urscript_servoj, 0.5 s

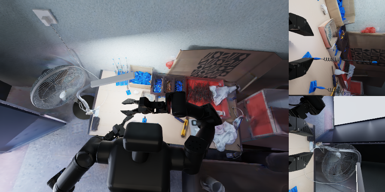R joints -47 -37 40 -144 -83 62 -2, 259 126 303, 3 89 -45, 100 -3 -1, 45. L joints 55 35 -8 -134 5 -3 -13, 228 61 62, 66 -67 -34, -72 -70 0, 60. Camera 37 -10 1157, 34 1 -94, 6 -100 1
servoj([-0.8136, -0.6518, 0.6905, -2.5215, -1.4468, 1.0855, -0.0269]) # right
rq_move(150) # right
servoj([0.9609, 0.6185, -0.1399, -2.3339, 0.0910, -0.0453, -0.2310]) # left
rq_move(113) # left

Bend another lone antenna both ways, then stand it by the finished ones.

rq_move(149) # right
servoj([0.9991, 0.6354, -0.1627, -2.3366, 0.0529, -0.0832, -0.2375]) # left
